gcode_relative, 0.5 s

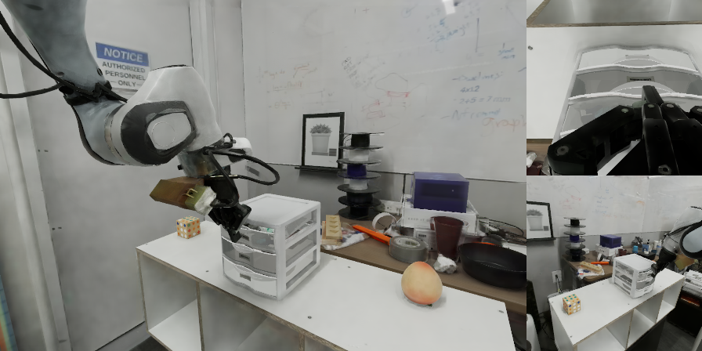R 587 -6 141, 34 0 -94, -1 100 -1, 0. Camera 222 -392 366, 76 63 -18, 63 -78 -3

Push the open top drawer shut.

G91 G1 X-39.4 Y-0.9 Z17.6 A0.2 B-0.1 C0.0 S43.6
